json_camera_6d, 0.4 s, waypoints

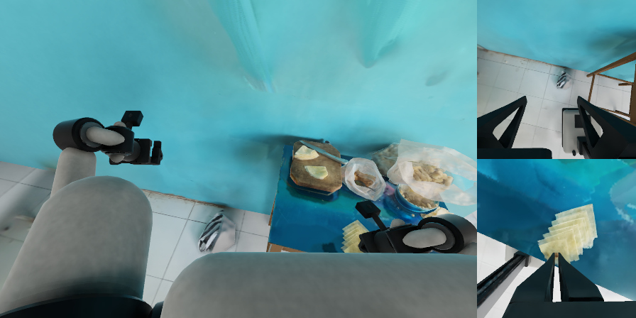R 359 254 559, -6 50 87, 98 -14 15, 6. L -283 -8 595, -1 15 99, 100 0 1, 89. Base. Camera 619, 0 -70 -72
{"right": {"position": [0.359, 0.254, 0.559], "rotation": [-0.196, -0.856, 0.478, 0.978, -0.139, 0.153], "gripper": 0.006}, "left": {"position": [-0.283, -0.008, 0.595], "rotation": [0.003, -0.988, 0.151, 1.000, 0.004, 0.005], "gripper": 0.089}, "base": [0.000, 0.000, 0.000]}

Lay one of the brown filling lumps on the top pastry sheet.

{"right": {"position": [0.359, 0.256, 0.559], "rotation": [-0.197, -0.855, 0.480, 0.979, -0.141, 0.151], "gripper": 0.004}, "left": {"position": [-0.283, -0.009, 0.594], "rotation": [0.003, -0.989, 0.151, 1.000, 0.004, 0.005], "gripper": 0.089}, "base": [0.000, 0.000, -0.001]}
